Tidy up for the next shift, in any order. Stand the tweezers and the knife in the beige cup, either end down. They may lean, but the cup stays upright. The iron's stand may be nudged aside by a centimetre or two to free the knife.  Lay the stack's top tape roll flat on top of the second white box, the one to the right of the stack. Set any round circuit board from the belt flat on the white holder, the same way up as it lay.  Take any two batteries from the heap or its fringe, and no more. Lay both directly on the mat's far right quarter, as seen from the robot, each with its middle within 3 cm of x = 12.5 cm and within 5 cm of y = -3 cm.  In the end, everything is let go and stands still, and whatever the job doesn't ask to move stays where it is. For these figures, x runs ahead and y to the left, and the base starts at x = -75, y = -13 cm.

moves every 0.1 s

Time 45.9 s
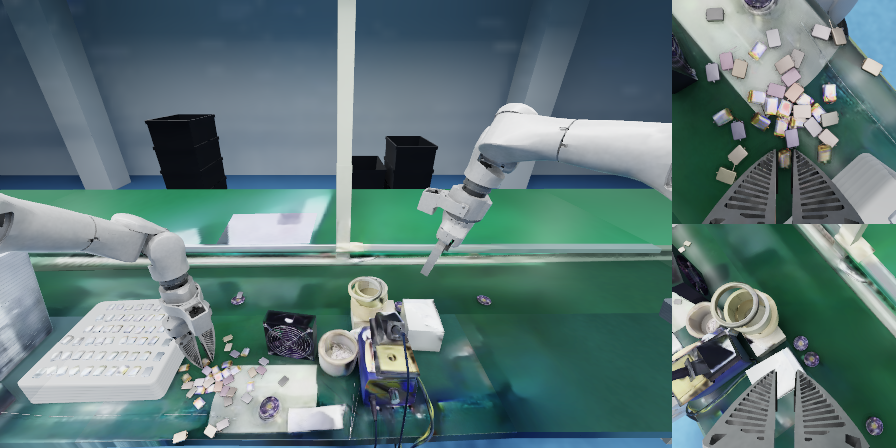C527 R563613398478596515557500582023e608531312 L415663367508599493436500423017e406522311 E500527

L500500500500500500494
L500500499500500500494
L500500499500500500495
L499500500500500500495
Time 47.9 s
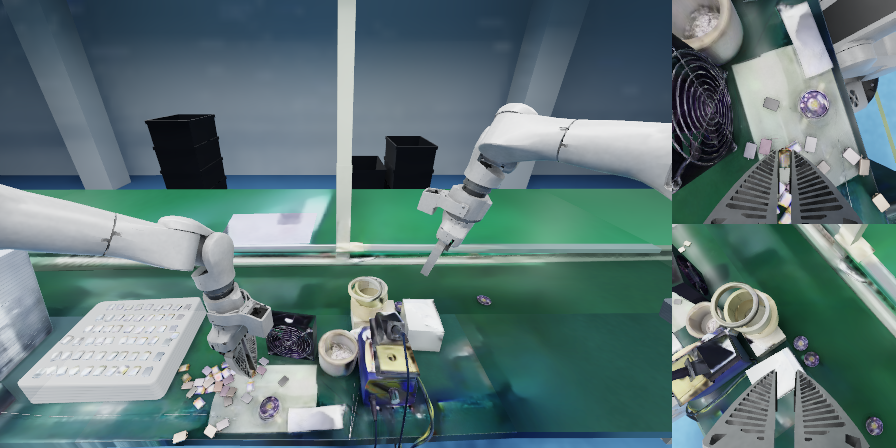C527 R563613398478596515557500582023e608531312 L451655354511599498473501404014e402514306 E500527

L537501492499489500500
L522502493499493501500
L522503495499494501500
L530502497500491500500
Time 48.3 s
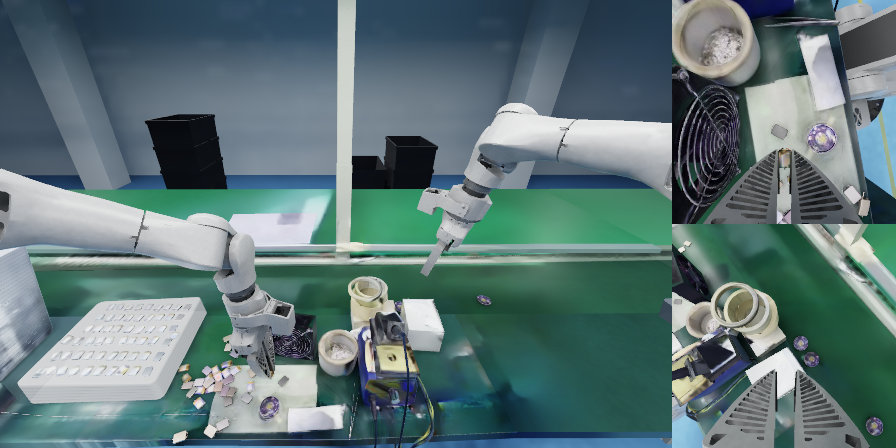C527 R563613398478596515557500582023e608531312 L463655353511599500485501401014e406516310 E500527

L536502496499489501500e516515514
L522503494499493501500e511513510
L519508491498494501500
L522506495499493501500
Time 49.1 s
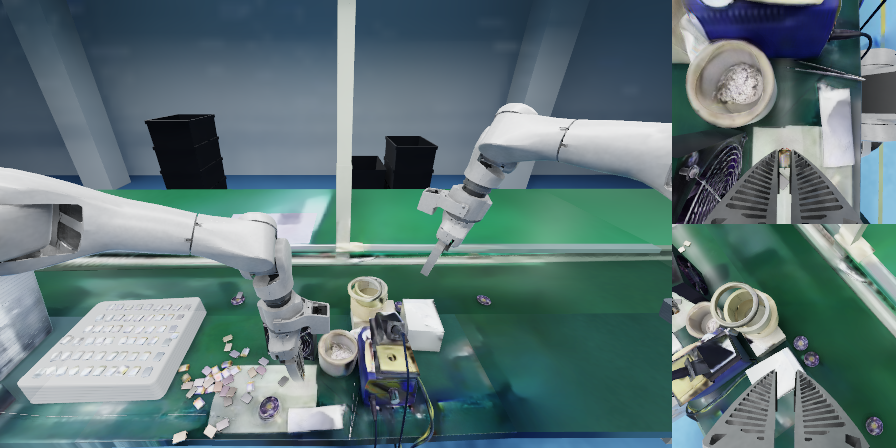C527 R563613398478596515557500582023e608531312 L480657352511599501503501400014e415523317 E500527

L507508497
L505506497499498500500
L502506497
L500506498
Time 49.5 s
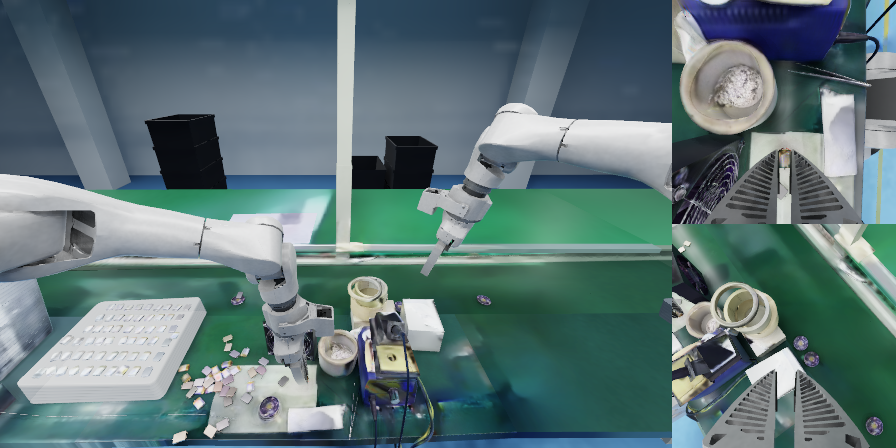C527 R563613398478596515557500582023e608531312 L482659352511599501505501400014e417525318 E500527

L500506498
L500506499
L501507499
L501506499e505498503
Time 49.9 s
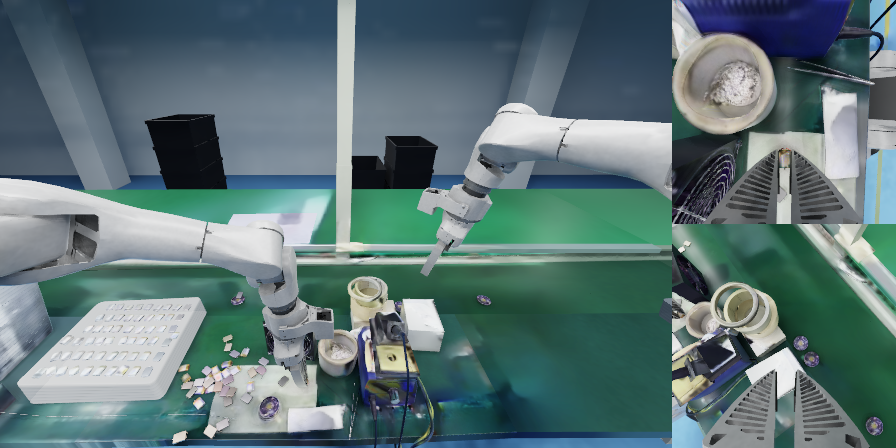C527 R563613398478596515557500582023e608531312 L481662351510599501506500400014e417526318 E500527

L501504499e504497502
L503499502
L502499501
L502499500
L502499500
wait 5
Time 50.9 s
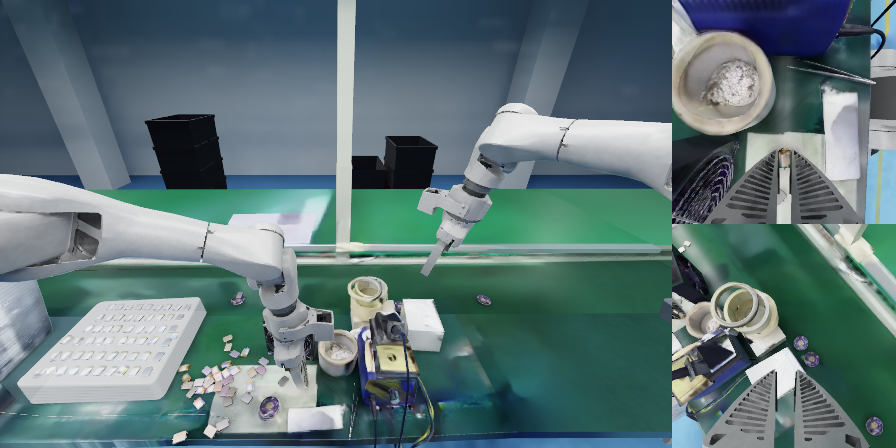C527 R563613398478596515557500582023e608531312 L481662351510599501506500400014e418526319 E500527

L500500500500500500514
L500500500500500500508
hold
hold
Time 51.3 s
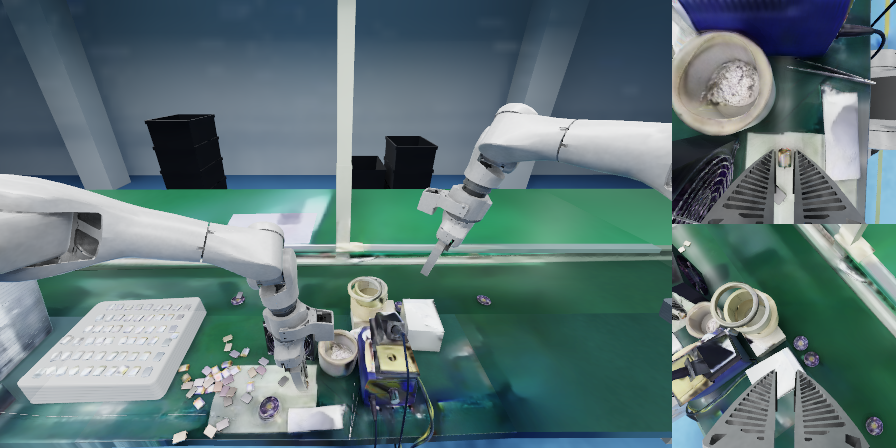C527 R563613398478596515557500582023e608531312 L481662351510599501506500400023e418525319 E500527

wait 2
L501488499500501500500
L501476499500502500500
L501478497501508500500
L503486495501514501500
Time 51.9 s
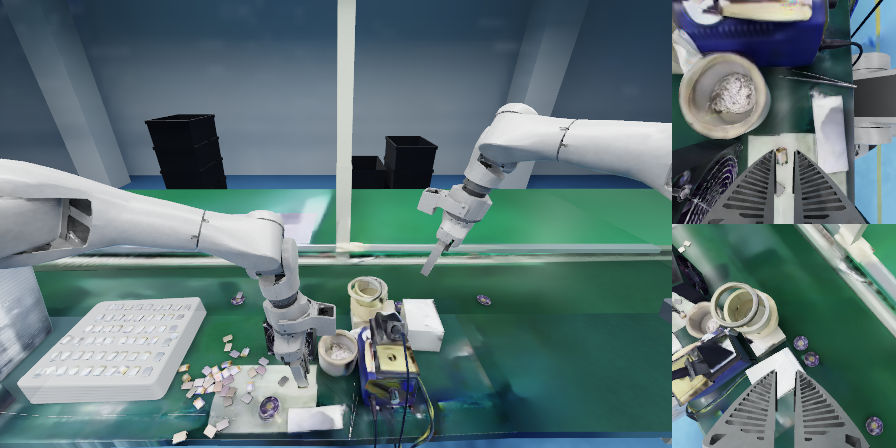C527 R563613398478596515557500582023e608531312 L483655350511599500497500400023e418521318 E500527

L507492492501518500500
L510493492501519499500
L510495490501520499500
L510495491502520499500
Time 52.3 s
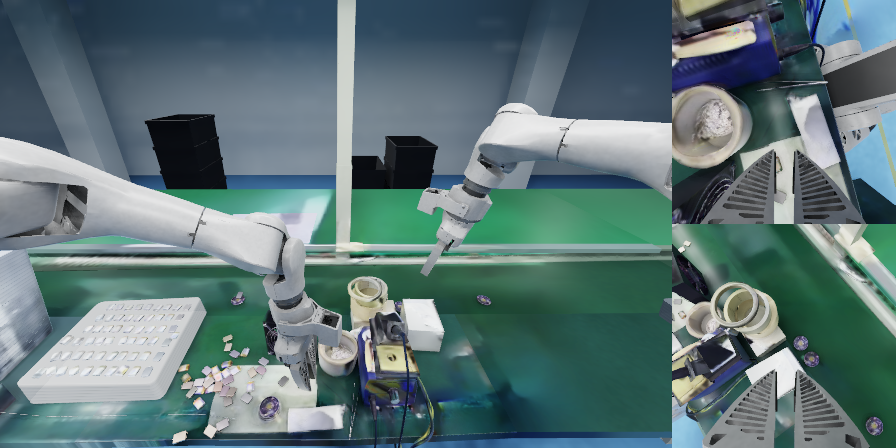C527 R563613398478596515557500582023e608531312 L486653346511599498471501404023e419516318 E500527

L510495490501520499500
L510495490501520500500
L510495491501520500500
L510495490501520500500
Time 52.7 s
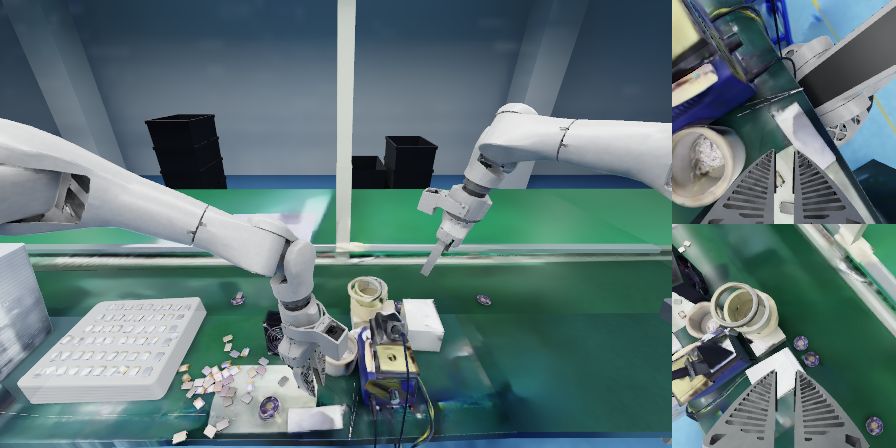C527 R563613398478596515557500582023e608531312 L490652342511599496446503416023e422512319 E500527

L509495490501520499500
L509496489501520499500e502498501
L508496489501520500500e503499501
L509497488500520500500
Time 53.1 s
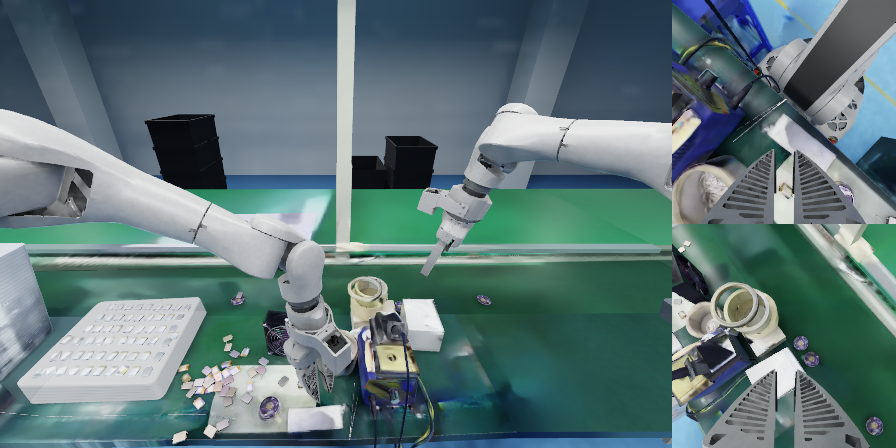C527 R563613398478596515557500582023e608531312 L494650338511599494424504435023e424511319 E500527

L509498488500520500500
L508498491501520500500
L509500494501520500500
L510501496501519500500
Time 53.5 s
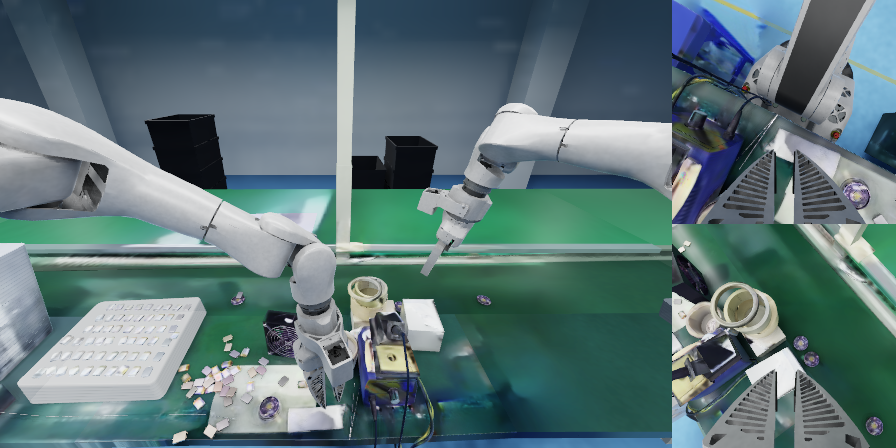C527 R563613398478596515557500582023e608531312 L499649334510599492409505458023e428509321 E500527

L510503497501519500500
L511505498501520500500
L511507500500520500500
L512507500500520500500
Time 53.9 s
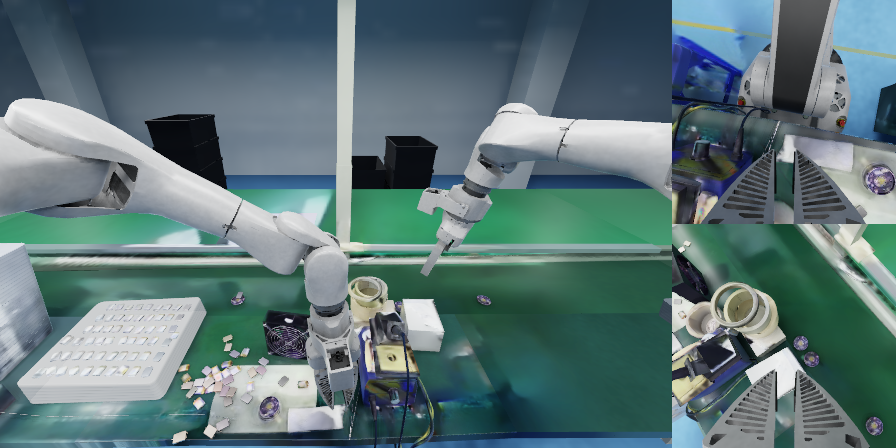C527 R563613398478596515557500582023e608531312 L504650334508599491401506484023e435510323 E500527

L511506501501519500500
L510506500501516500500e512509504
L508505500500512499500e509509503
L503505499500507500500
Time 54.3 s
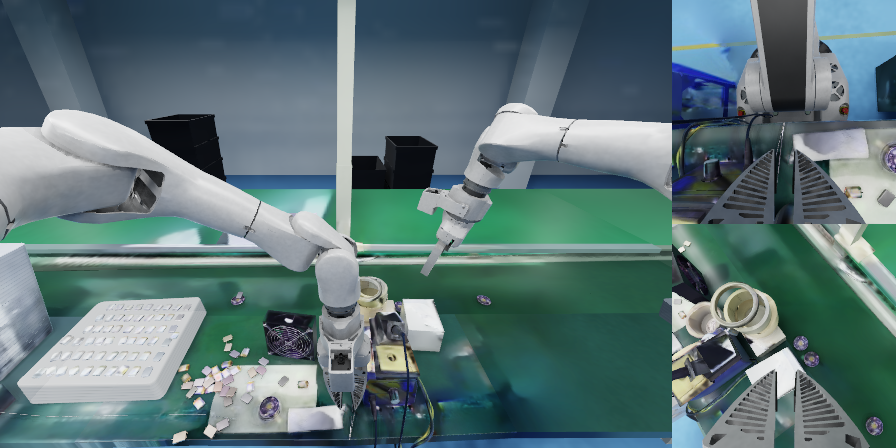C527 R563613398478596515557500582023e608531312 L508652334507599490400507504023e440513324 E500527

L502504501500506500500
L503504501500506500500
L504504501500507500500
L505503501501508500500
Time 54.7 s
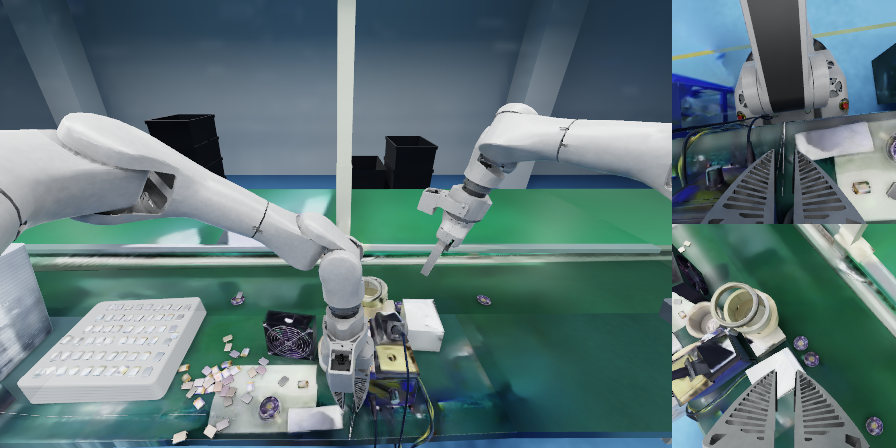C527 R563613398478596515557500582023e608531312 L509653334506599490401507513023e443513325 E500527

L505503501501508500500
L504502500500505500500
L501502501
L500502501
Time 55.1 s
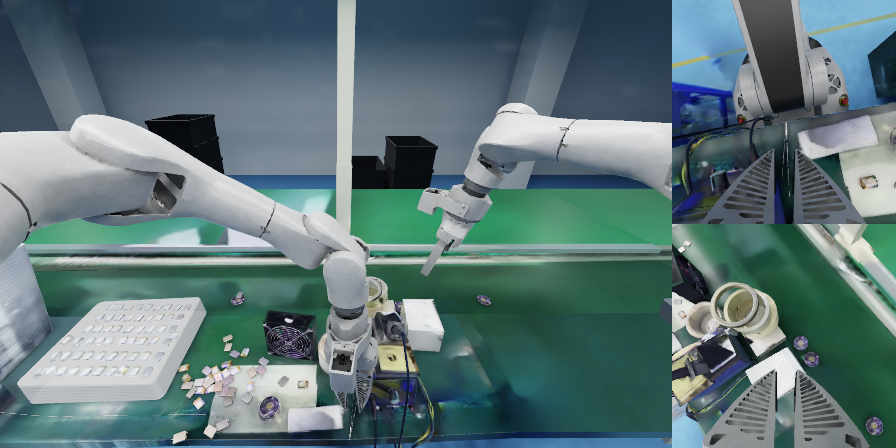C527 R563613398478596515557500582023e608531312 L510653334506599489402507519023e445514325 E500527

hold
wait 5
L500507499
L500513499
L499514498
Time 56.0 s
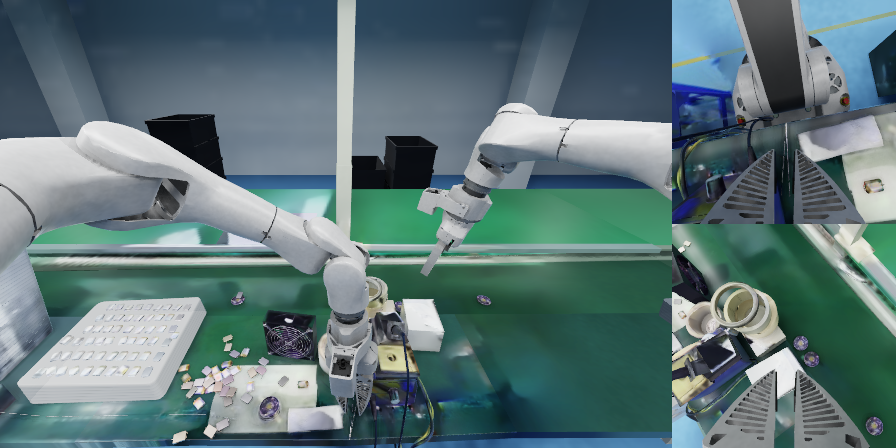C527 R563613398478596515557500582023e608531312 L511656334506599489402508520023e445516326 E500527

L500512499
L500510499
L500508500
L500506500
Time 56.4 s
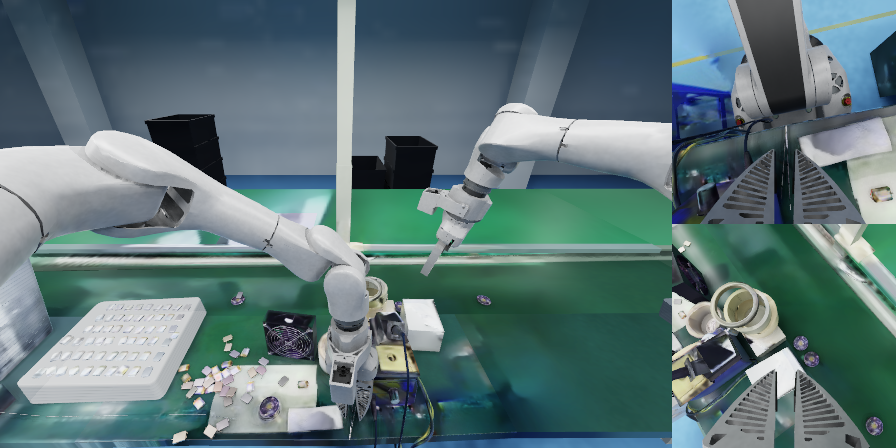C527 R563613398478596515557500582023e608531312 L511660333506599489402508520023e446518326 E500527

L500506500
L499506500
L499506500
L500506501
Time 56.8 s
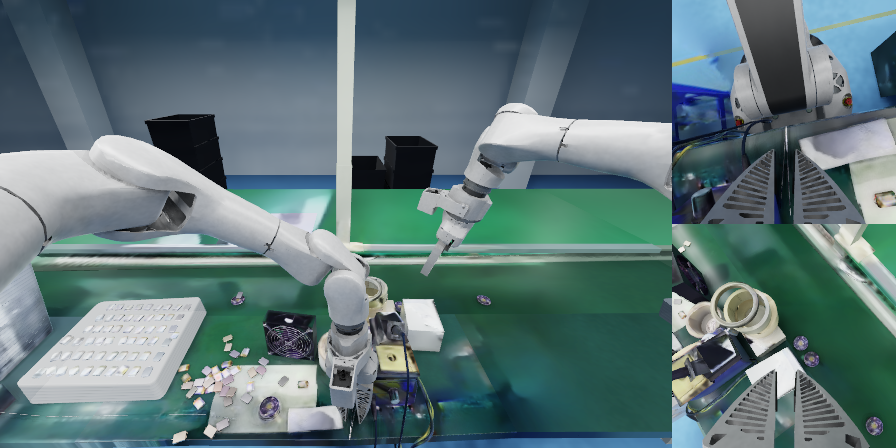C527 R563613398478596515557500582023e608531312 L511662333506599489402508520023e447519326 E500527

L500504501
L499502501
hold
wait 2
L500501501501500500495
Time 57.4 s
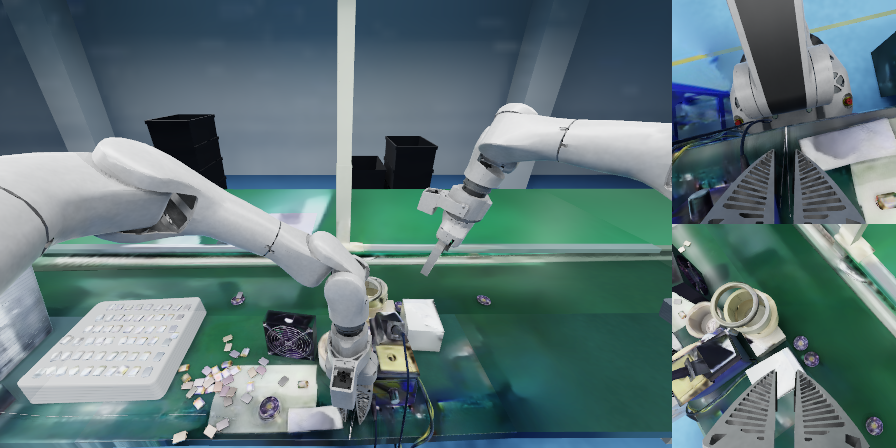C527 R563613398478596515557500582023e608531312 L511662333506599490402507519021e447520326 E500527

L500500500501500500495
L500500499500500500492
L499500501500500500492
L499500501500500500493
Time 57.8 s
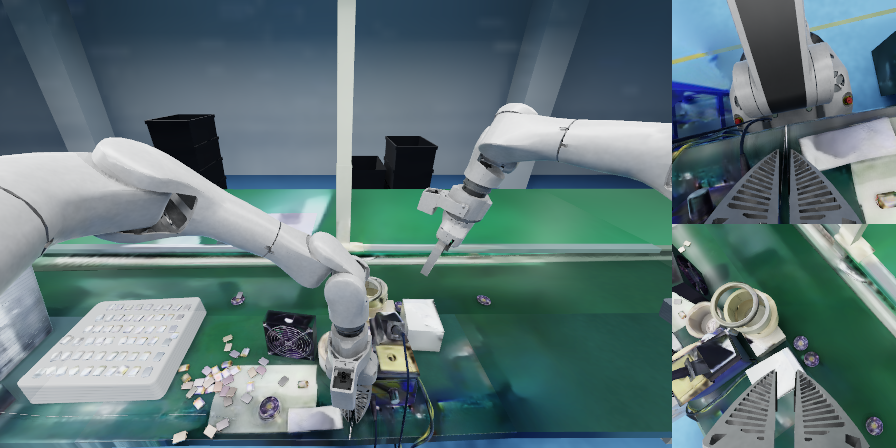C527 R563613398478596515557500582023e608531312 L511662334506599490402507519009e447520326 E500527

L500500499500500500495
L500500499500500500495
L500500499500500500495
hold
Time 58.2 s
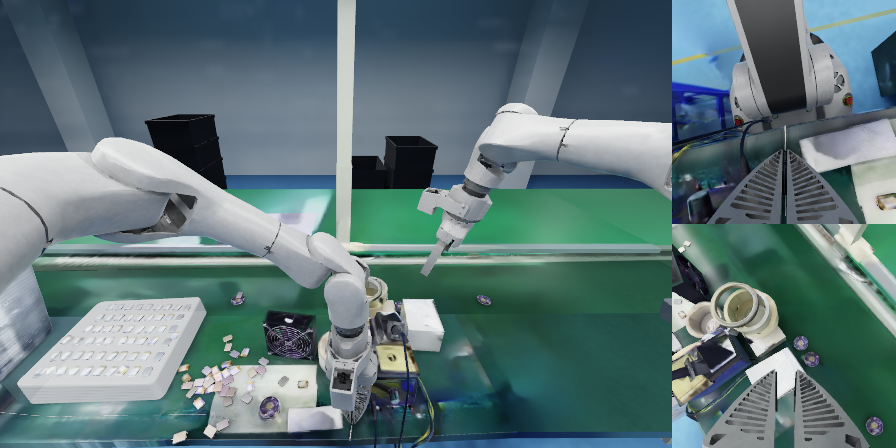C527 R563613398478596515557500582023e608531312 L511662333506599490402507519002e446519326 E500527

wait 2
L496485502501499500506
L492471504502499501500
L494461509509495501500
L498457512515492501500
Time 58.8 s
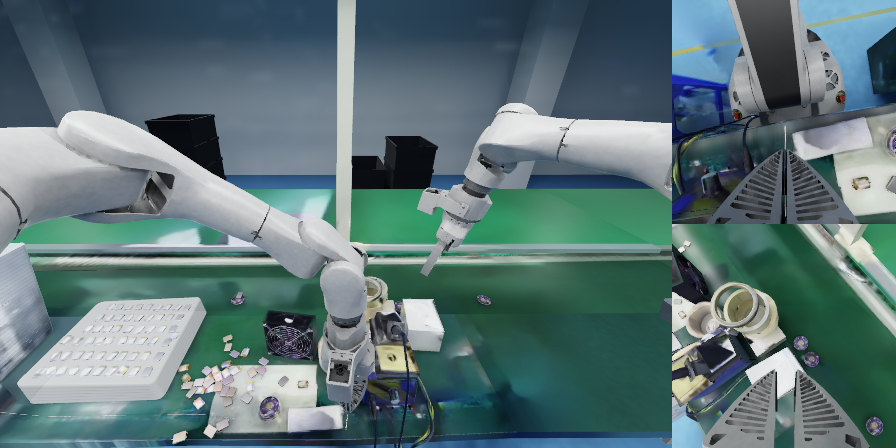C527 R563613398478596515557500582023e608531312 L508652335504600498401504516002e442512324 E500527

L498459514517491501500
L498464518518491501500
L497474524518491502500
L496482527518491502500
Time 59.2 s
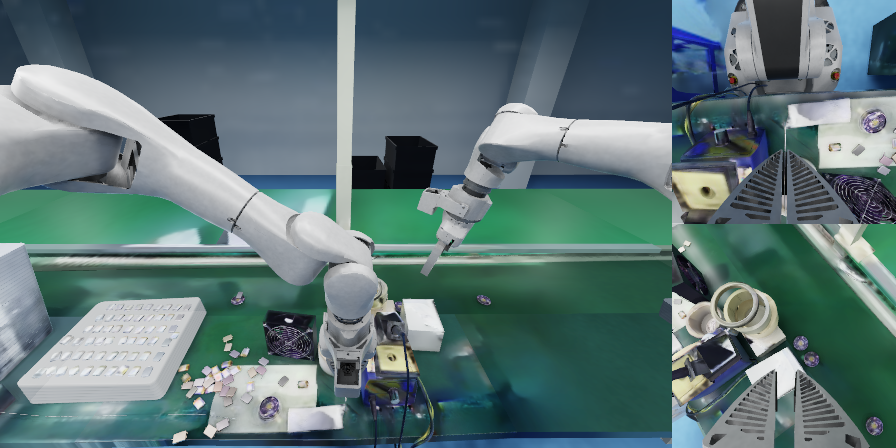C527 R563613398478596515557500582023e608531312 L507639343500597523400500503002e441503322 E500527

L495491530517492502500
L494497532517492502500
L495499534517492502500e537499501
L495500532517492501500e544501500
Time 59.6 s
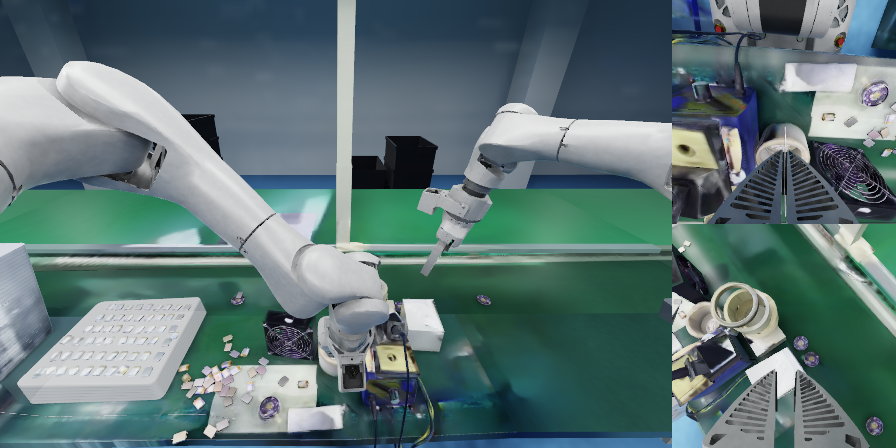C527 R563613398478596515557500582023e608531312 L503638356493589545401498490002e450503323 E500527

L500497520511495501500
L501498518510496501500
L498499521511495501500
L497501519510495501500e532506496
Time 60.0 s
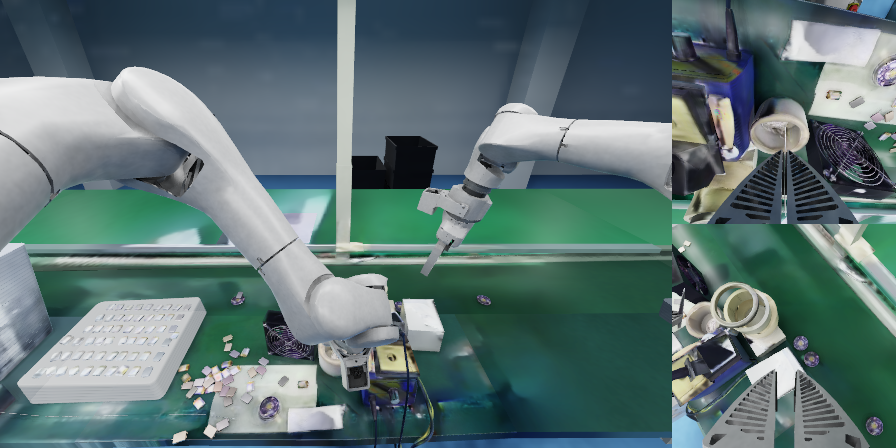C527 R563613398478596515557500582023e608531312 L501638364488581557402498482002e461505323 E500527

L500501510506497500500e525500495
L502498510505498500500
L500499511506498501500
L499500510505498501500
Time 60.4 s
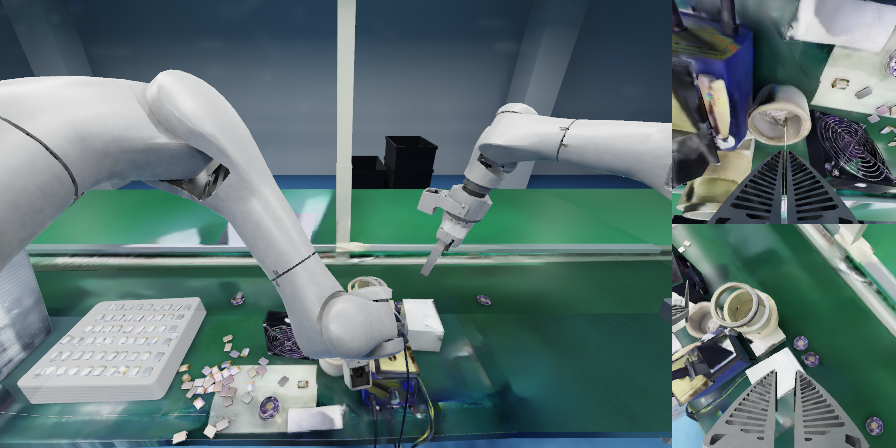C527 R563613398478596515557500582023e608531312 L501637369486576563402499478002e469506321 E500527

L500501507504498501500
L500500507504498500500e515502496
L501501505503499500500e514501496
L501499506503499500500
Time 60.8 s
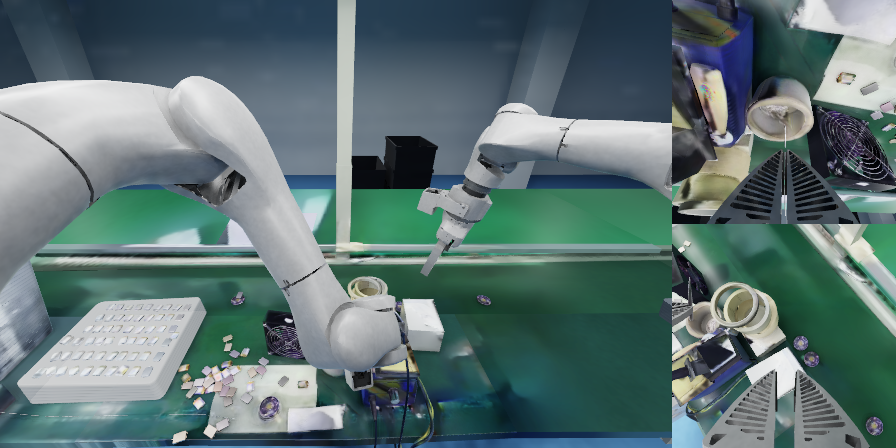C527 R563613398478596515557500582023e608531312 L500637371484573566403500476002e474508320 E500527

L500499506503499500500
L499501505503499501500
L500501503
hold
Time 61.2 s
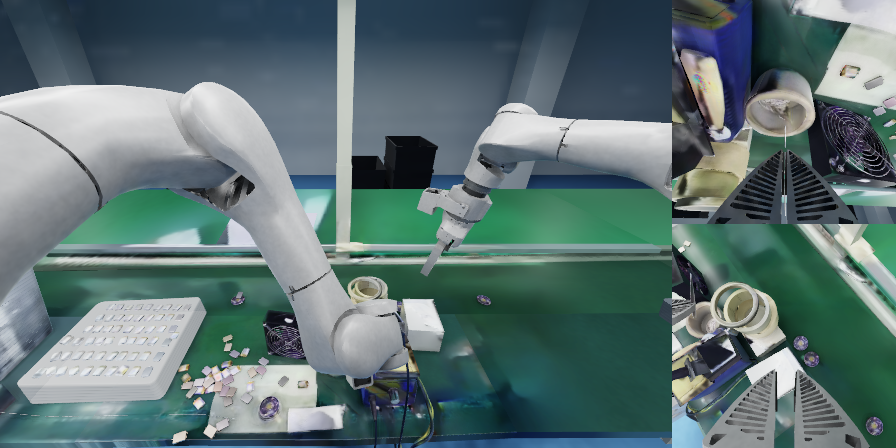C527 R563613398478596515557500582023e608531312 L500637373482571569403500475002e476509320 E500527

hold
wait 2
L501501498499493499500
L501502497499486499500
L501512498499489499500
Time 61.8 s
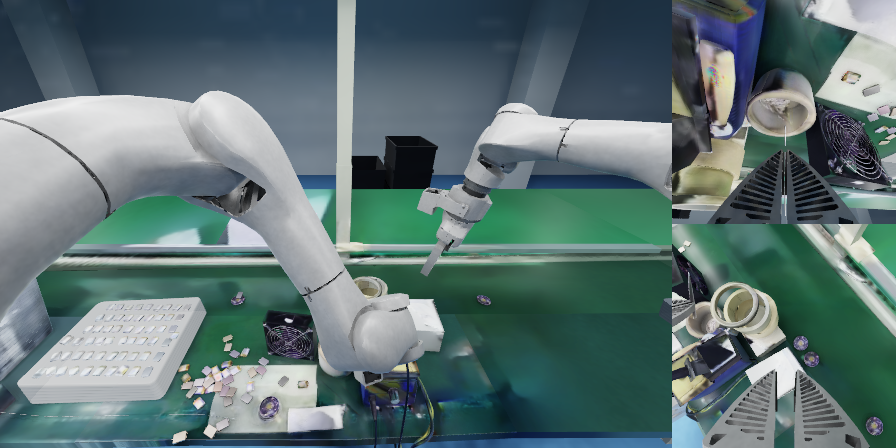C527 R563613398478596515557500582023e608531312 L500638373476571566406501465002e478511319 E500527

L501521498499494499500
L499523497499497500500
L500520497e509514498
L501516498
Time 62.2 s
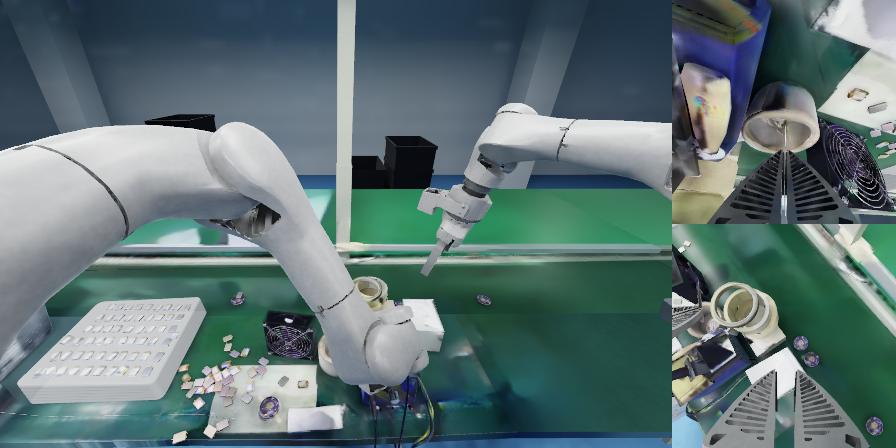C527 R563613398478596515557500582023e608531312 L500645373473572564408501461002e481518319 E500527

L501512499
L500511499
L500509499
L501506499
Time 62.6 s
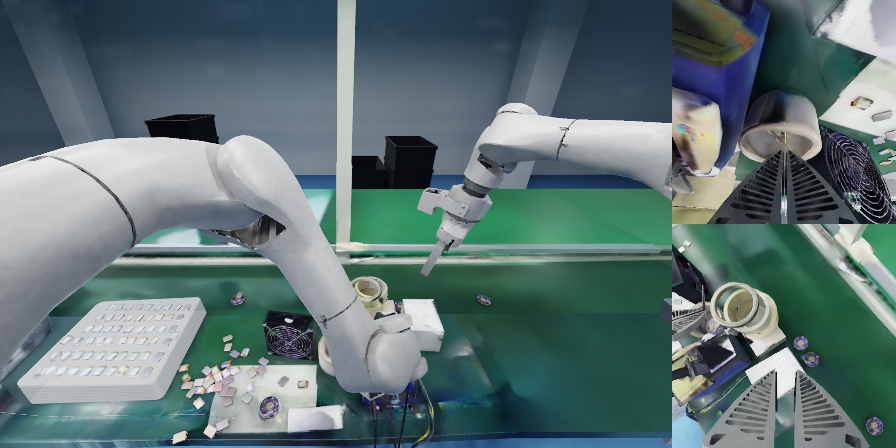C527 R563613398478596515557500582023e608531312 L500649373473572564408500461002e482521319 E500527

L501505500
L501505500
L501506500
L501506500
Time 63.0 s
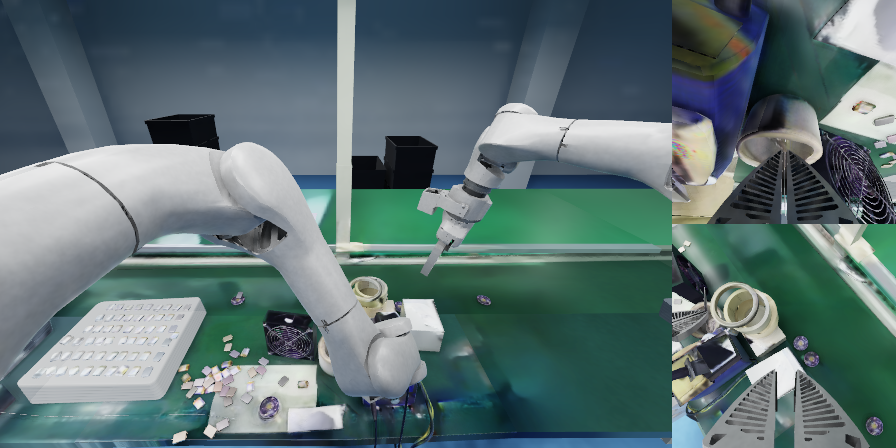C527 R563613398478596515557500582023e608531312 L500651372473572564408500461002e482522319 E500527

L501505500
L501502500
hold
hold
hold
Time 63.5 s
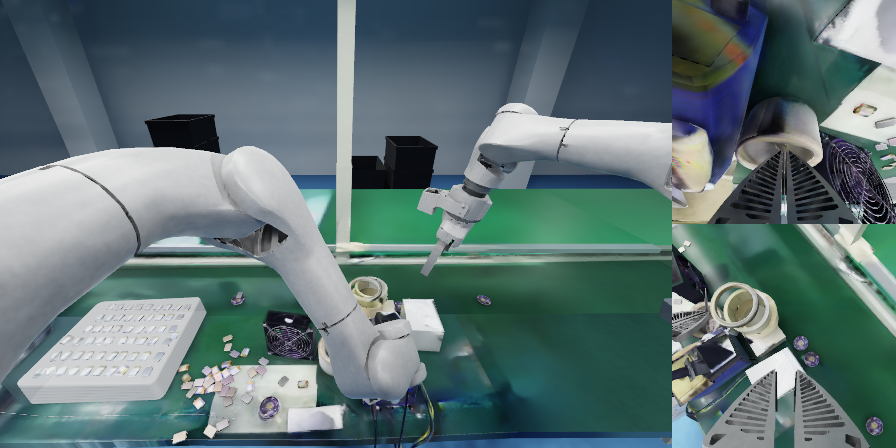C527 R563613398478596515557500582023e608531312 L500652372473572564408500461002e483523319 E500527

L501500500500500500514
L501500500500500500514
L501500500500500500509
hold
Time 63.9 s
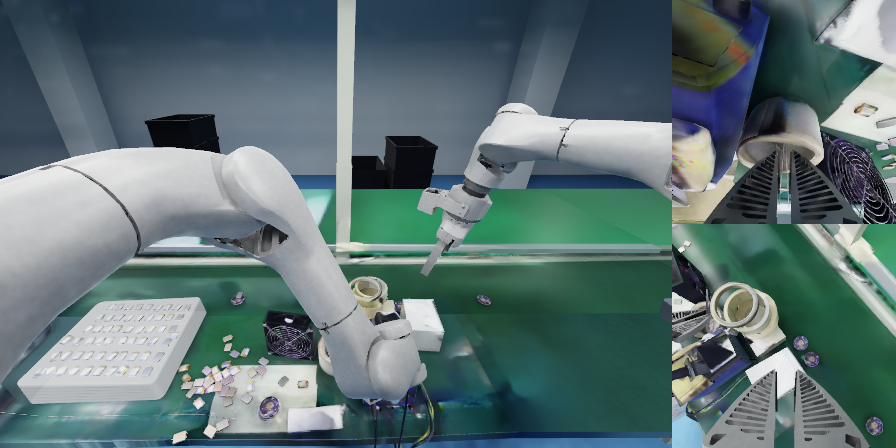C527 R563613398478596515557500582023e608531312 L500652373473572564408501461014e483523319 E500527

hold
hold
L502493495
L504486491
L504476491
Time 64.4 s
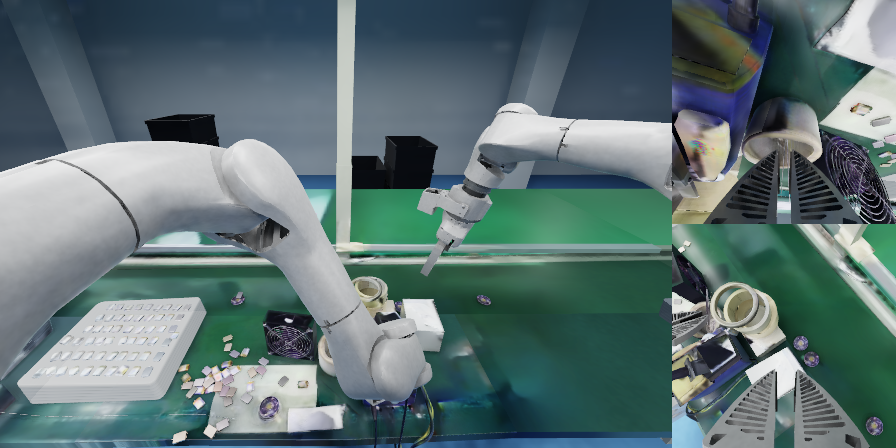C527 R563613398478596515557500582023e608531312 L502648370473572564408501461014e483520318 E500527

L502470492499501500500
L504472495495503499500
L504476497490504498500
L504482498486506497500
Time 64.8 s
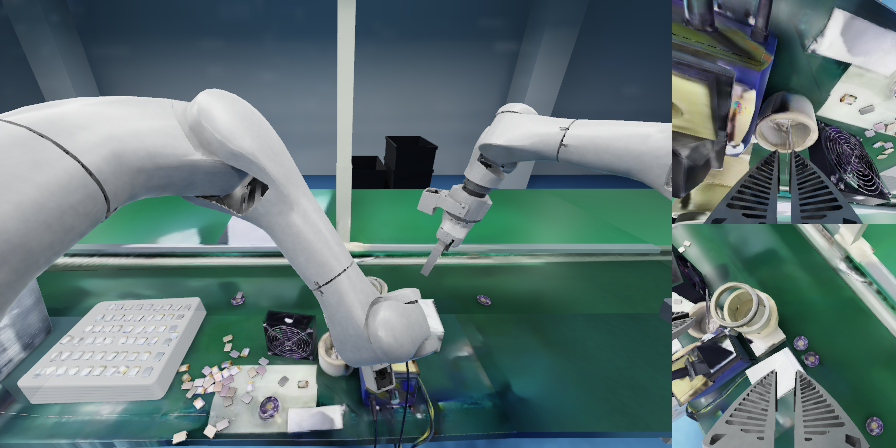C527 R563613398478596515557500582023e608531312 L505639367478579558406499466014e476508319 E500527

L505485498485508497500
L506488498484508497500e464467499
L507490497483508497500e469473497
L510491499484508496500
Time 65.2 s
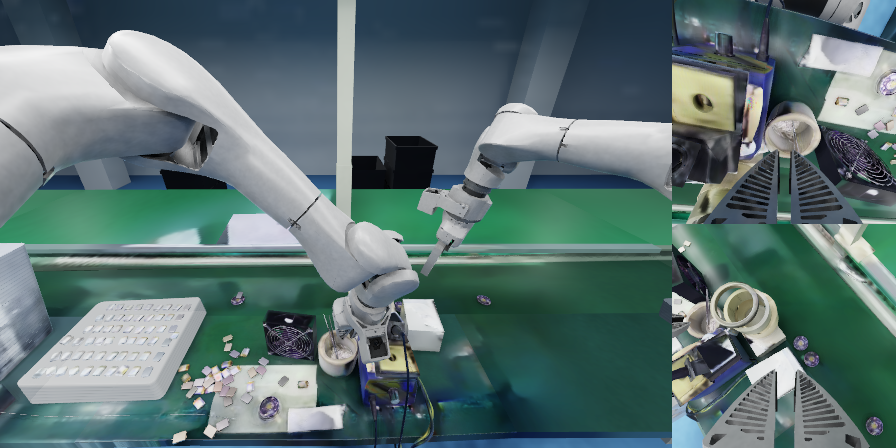C527 R563613398478596515557500582023e608531312 L508635365488591540402497478014e462497320 E500527

L510495498484508496500
L510498496484508496500
L511499495483508496500
L510501494484507497500
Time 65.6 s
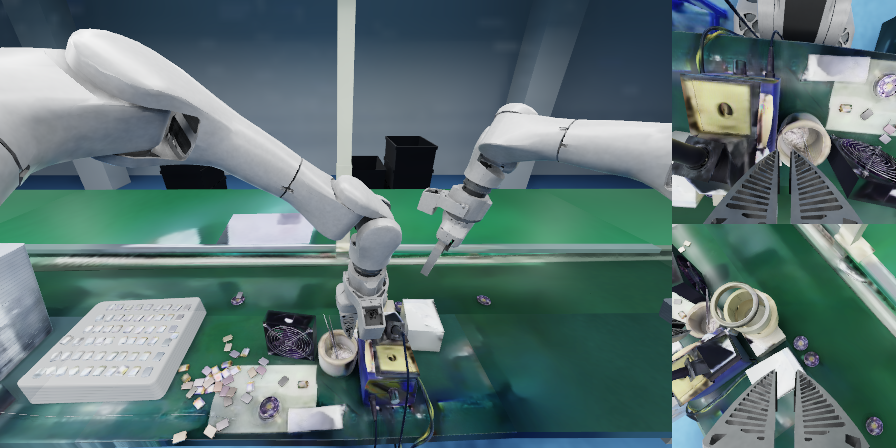C527 R563613398478596515557500582023e608531312 L513634364496598520401498490014e455497321 E500527

L508501495487506497500
L506501494489505498500
L503501496493503499500
L504501496495503499500
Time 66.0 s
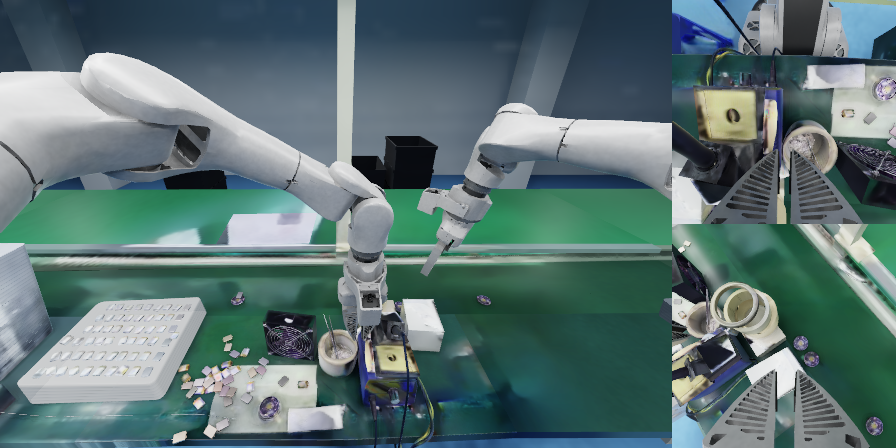C527 R563613398478596515557500582023e608531312 L515634363499600508400500496014e456501322 E500527

L505501495493503499500
L505501495492503498500
L506501495492504498500e513508501
L505501495493504499500e514506500
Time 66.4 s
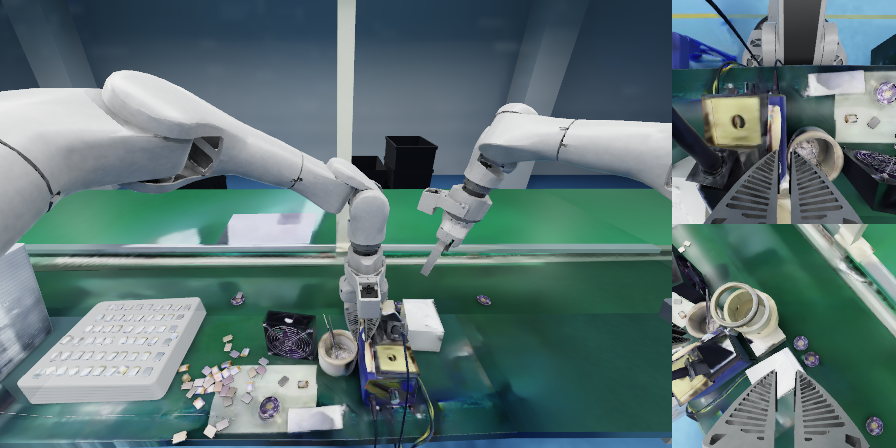C527 R563613398478596515557500582023e608531312 L517635362502600498400502500014e458504323 E500527

L504500498497503499500
L502500497
L500500497
hold
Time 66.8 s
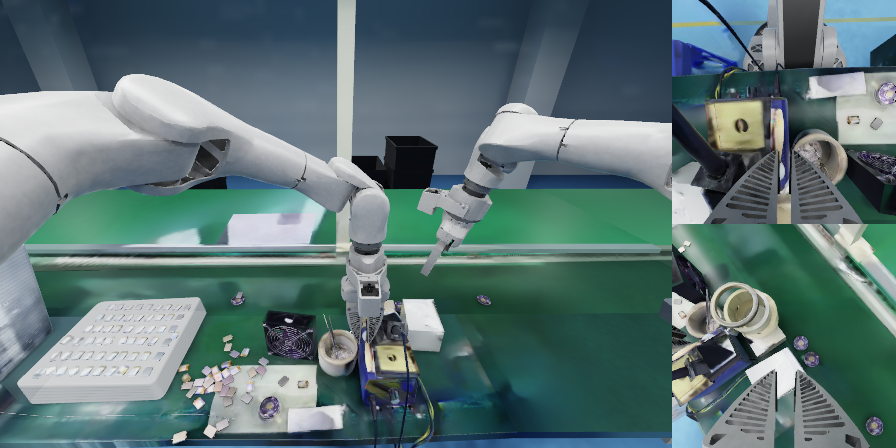C527 R563613398478596515557500582023e608531312 L518635361502600496400502502014e460505323 E500527

hold
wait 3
L500505500500499500511
L501509501500499500511
L501510501500499501507
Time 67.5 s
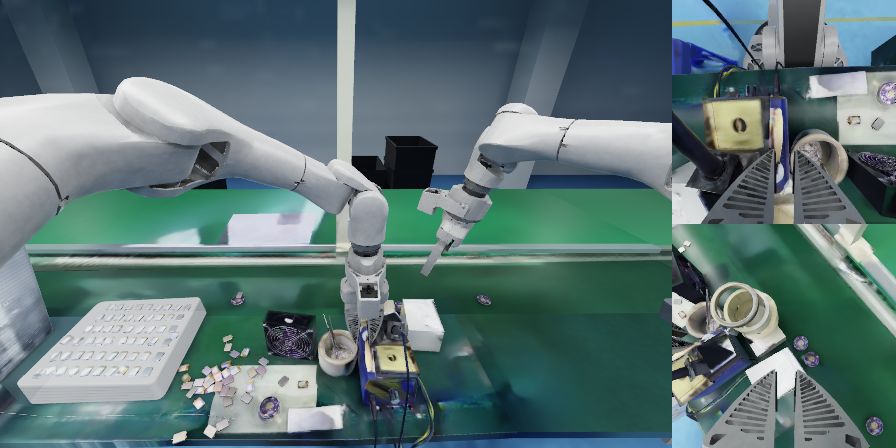C527 R563613398478596515557500582023e608531312 L518636362502600497400502501023e460506323 E500527

L502509500
L501506500
L500504500
L502502501
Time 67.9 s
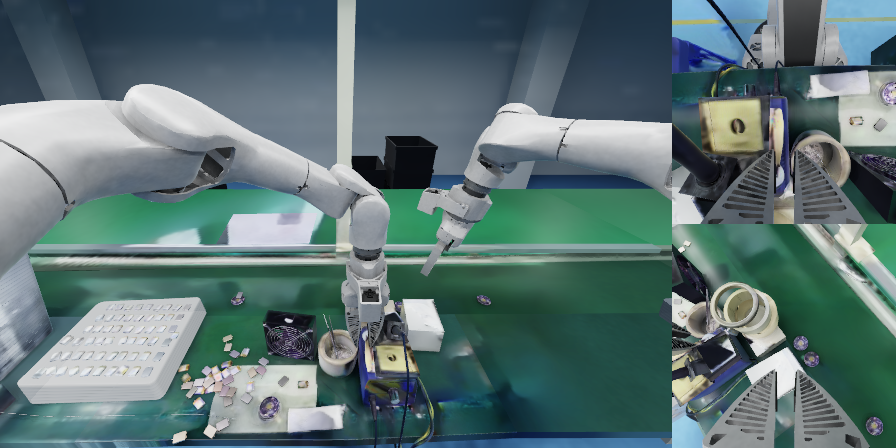C527 R563613398478596515557500582023e608531312 L518638362502600496400502501023e461507323 E500527

L504501500
L506501500
L507501500e510498498
L508500499e510498498
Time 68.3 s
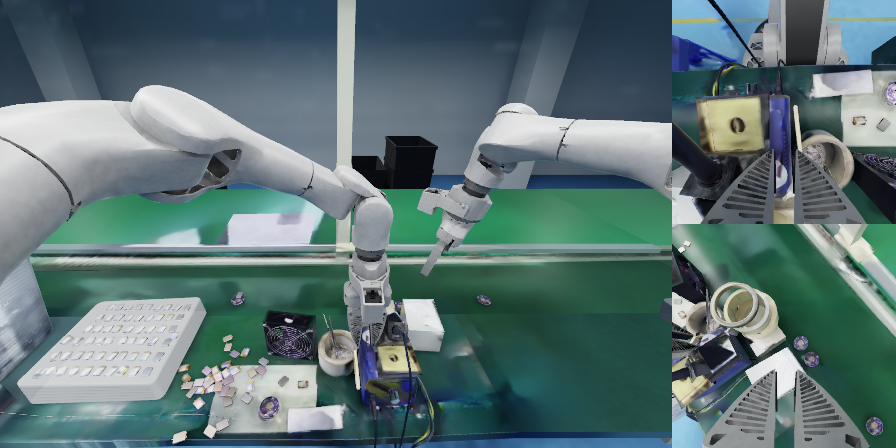C527 R563613398478596515557500582023e608531312 L519639362501600497400501500023e463508323 E500527

L509498499
L507499499
L505500499
L502502498
